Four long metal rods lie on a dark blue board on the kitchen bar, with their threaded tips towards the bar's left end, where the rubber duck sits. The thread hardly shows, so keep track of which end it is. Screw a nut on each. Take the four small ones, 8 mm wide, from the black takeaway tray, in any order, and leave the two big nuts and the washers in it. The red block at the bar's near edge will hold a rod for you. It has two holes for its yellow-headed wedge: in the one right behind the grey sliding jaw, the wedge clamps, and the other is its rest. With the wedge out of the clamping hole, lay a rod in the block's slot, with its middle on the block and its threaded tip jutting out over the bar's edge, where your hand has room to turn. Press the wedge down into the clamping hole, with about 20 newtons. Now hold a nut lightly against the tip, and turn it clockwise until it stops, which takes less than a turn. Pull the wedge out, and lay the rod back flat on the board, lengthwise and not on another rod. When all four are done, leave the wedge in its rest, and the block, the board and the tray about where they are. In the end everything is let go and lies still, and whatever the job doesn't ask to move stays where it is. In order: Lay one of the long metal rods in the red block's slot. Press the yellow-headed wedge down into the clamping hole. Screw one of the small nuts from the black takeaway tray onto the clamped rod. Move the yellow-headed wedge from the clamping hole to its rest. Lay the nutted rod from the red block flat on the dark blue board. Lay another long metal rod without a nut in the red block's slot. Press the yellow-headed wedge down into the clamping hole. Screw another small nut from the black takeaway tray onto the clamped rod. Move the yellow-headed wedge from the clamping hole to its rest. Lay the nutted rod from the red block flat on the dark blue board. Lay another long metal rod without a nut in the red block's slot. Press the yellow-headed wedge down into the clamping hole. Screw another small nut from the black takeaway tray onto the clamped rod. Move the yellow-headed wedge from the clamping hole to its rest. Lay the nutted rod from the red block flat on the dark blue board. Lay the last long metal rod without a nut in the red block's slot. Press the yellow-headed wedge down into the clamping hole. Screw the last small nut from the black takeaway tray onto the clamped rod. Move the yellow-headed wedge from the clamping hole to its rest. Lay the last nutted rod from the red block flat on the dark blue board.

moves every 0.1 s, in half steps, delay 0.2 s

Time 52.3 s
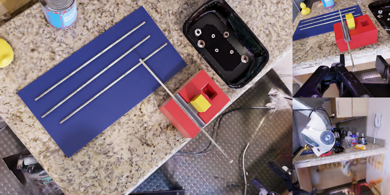C578 R590644229440546566578516560056e552554117

R451496531550408383500
R446506545541400387500
R445512550535396388500
R450514554528388393500
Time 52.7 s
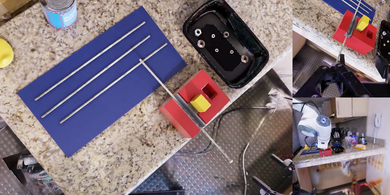C578 R586640233448563558535454581056e548556109

R455512555524382398500
R459512557517374405500
R463516559511370410500
R467520564504366417500
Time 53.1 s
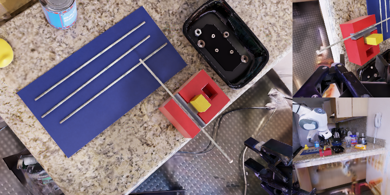C578 R578640240461581544458442570056e548556109

R469522568497362422500
R470524569488358430500
R469522568480354436500
R469522568471352444500
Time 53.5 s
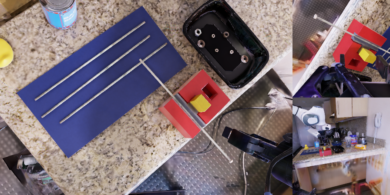C578 R571639248478593528406472517056e551553118

R472520568465352449500
R471528567469394466500
R468538566476436480500
R480552548483468490500
